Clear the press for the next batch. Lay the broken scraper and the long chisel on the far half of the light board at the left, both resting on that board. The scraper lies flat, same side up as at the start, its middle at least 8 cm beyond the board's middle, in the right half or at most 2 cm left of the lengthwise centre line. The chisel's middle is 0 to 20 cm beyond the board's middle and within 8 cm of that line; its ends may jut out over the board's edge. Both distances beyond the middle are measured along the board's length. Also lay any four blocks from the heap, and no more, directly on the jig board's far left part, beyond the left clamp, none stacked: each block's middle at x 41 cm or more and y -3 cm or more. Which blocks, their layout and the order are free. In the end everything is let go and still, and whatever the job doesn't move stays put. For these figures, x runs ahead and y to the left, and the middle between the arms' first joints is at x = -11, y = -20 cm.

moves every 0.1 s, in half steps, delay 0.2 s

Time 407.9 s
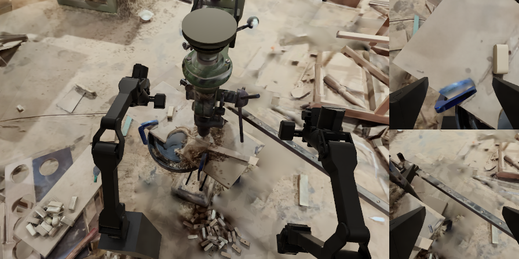C560 R595680361506568573600499492087 L446719412504593537600499492074

hold
hold
hold
hold
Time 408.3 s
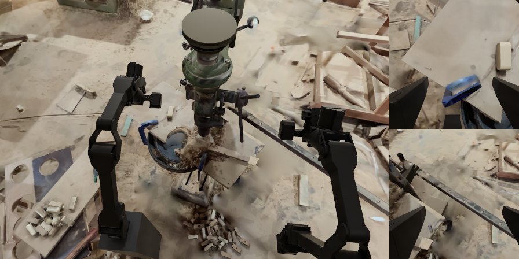C560 R595680361506568573600499492087 L446718412504593537600499491074

L494504501502498502500
L468520506500490502500
L435540508500480500500
L403562508500470500500
L373580503498462500500
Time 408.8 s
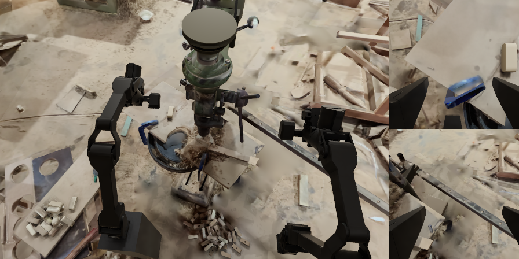C560 R595680361506568573600499492087 L441722413501593537600500497074

L349592490498456500500
L331604470500448500500
L321614446500444500500
L319618422500440500500
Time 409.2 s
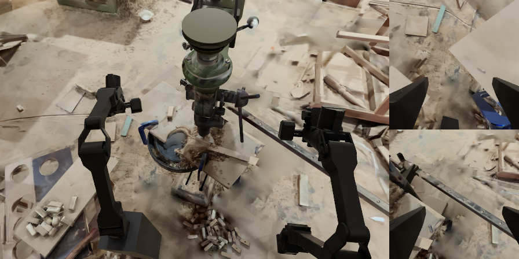C560 R595680361506568573600499492087 L407743409489593534595500532074

L322618394500436500500
L335616368498436500500
L354610347500436500500
L379602331500436500500
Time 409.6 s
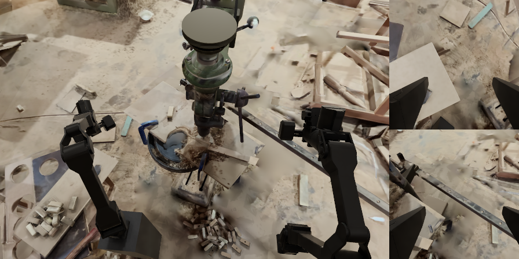C560 R595680361506568573600499492087 L373766385475593526571500570074

L406590326500438500500
L433576327500440500500
L457564335500446500500
L477552351500452500500
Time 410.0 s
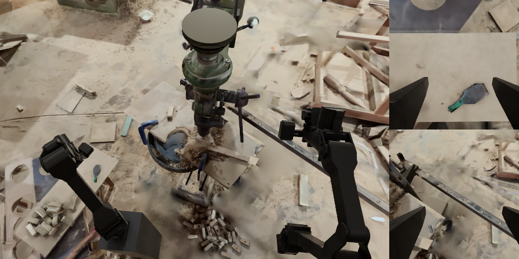C560 R595680361506568573600499492087 L356783351466593513536500593074

L489540372502458502500
L499528394502466500500
L504518425500476500500
L504510458500486500500
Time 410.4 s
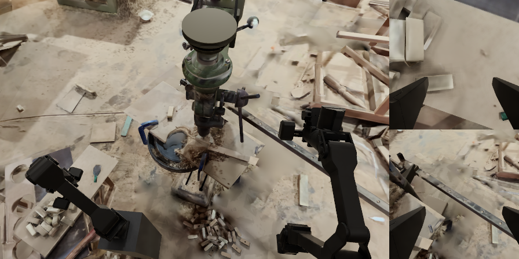C560 R595680361506568573600499492087 L354789329463593504511500599074

L501504484500494502500
L501502496
hold
hold
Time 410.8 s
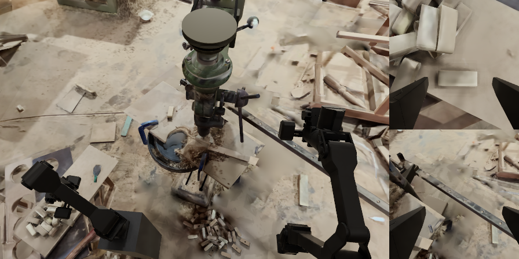C560 R595680361506568573600499492087 L355791324463593502505500600074

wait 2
L498508500
L500518498
L500520500
L500518500500502500500
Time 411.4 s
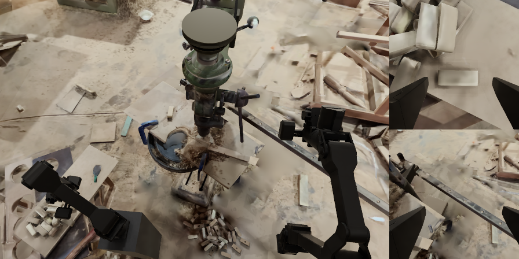C560 R595680361506568573600499492087 L355793323463593502505500600074

L498518500
L498516500
L500512502
L500510500
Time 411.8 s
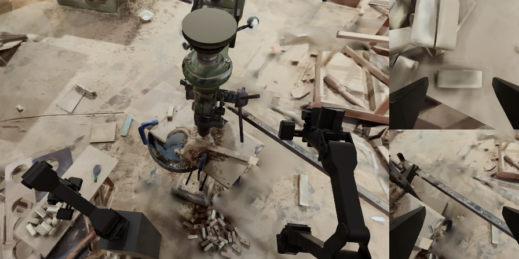C560 R595680361506568573600499492087 L355796323463593502505500600074

L500510500
L500510500
L498510502
L498510500
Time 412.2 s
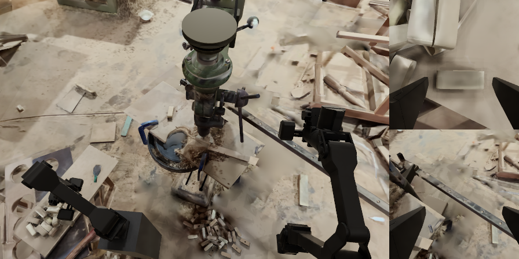C560 R595680361506568573600499492087 L355798323463593502505500600074

L500510502500502500500
L500508502
L500510500
L498510500
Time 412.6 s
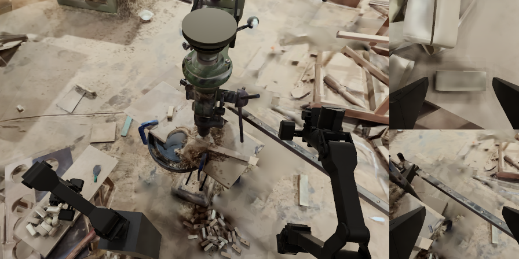C560 R595680361506568573600499492087 L355800323463593502506500600074

L496508501
L498508502
L500508502
L502508502
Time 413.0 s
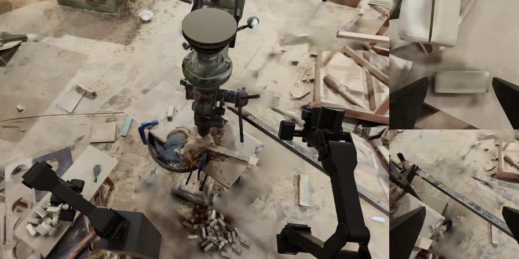C560 R595680361506568573600499492087 L355802323463593502506500600074

L500504500
hold
hold
hold
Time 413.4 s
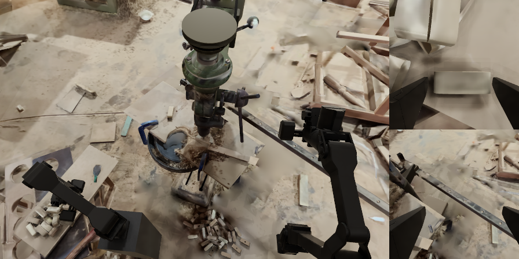C560 R595680361506568573600499492087 L355802323463593502506500600074

L500500502500502500460
L500500500500502500460
L500500498500500500460
L500498500500500500460
L502480500500500498460
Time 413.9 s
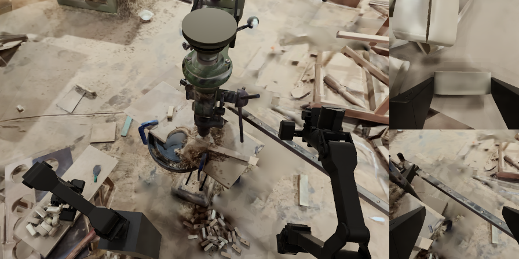C560 R595680361506568573600499492087 L355802323463593502507500600058

L502460498500500500460
L510440520500508500490
L520430536500514500490
L527426562500522500490
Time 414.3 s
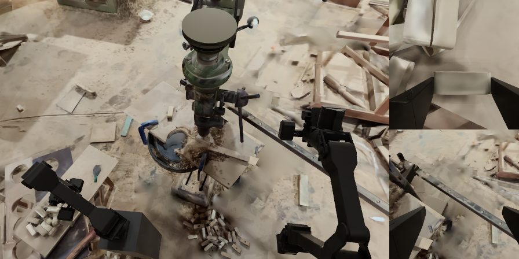C560 R595680361506568573600499492087 L356794325463593504510500600058

L533432573500526500490
L536434580500528500490
L536432578500526500490
L534430580500526502490
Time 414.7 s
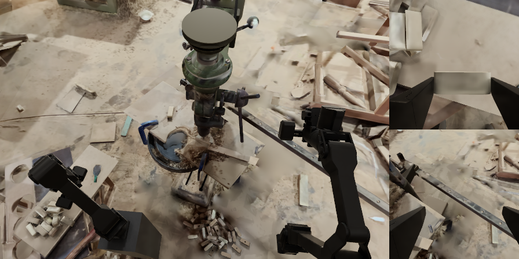C560 R595680361506568573600499492087 L361782338464593509525500597058

L534432580500526502490
L534432580500526500490
L534430580500526500490
L534432580500528500490
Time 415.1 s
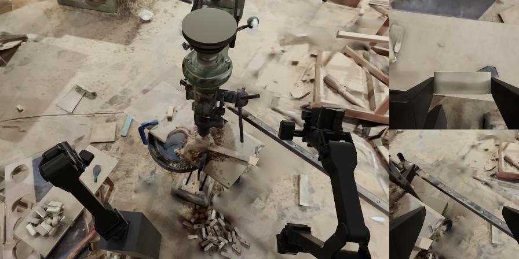C560 R595680361506568573600499492087 L368768354466593515542500591058

L536432580500528500490
L536432578500526500490
L536432580502526502490
L536432580502528502490
